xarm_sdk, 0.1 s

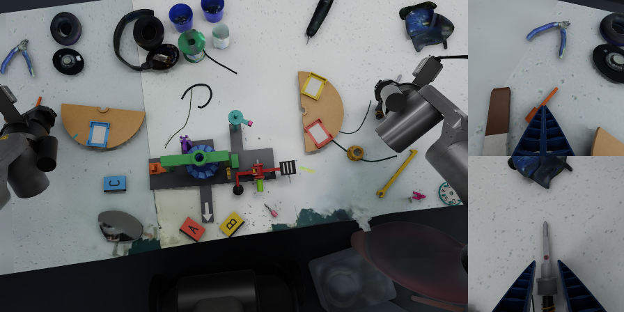R 491 -502 52, 45 -36 -82, -62 -78 0, 31. L 556 438 27, 66 32 -68, 44 -90 0, 0. Camera 241 -57 859, 17 -2 -99, -11 -99 0
right.set_servo_cartesian([491.0, -502.4, 51.7, -179.9, -34.9, -38.5])
right.set_gripper_position(263)
left.set_servo_cartesian([556.0, 438.4, 26.9, -180.0, -47.3, 25.9])
left.set_gripper_position(0)

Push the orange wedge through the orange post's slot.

right.set_servo_cartesian([490.9, -502.5, 51.6, -180.0, -34.9, -38.5])
right.set_gripper_position(255)
left.set_servo_cartesian([546.8, 437.5, 35.4, -180.2, -47.3, 26.0])
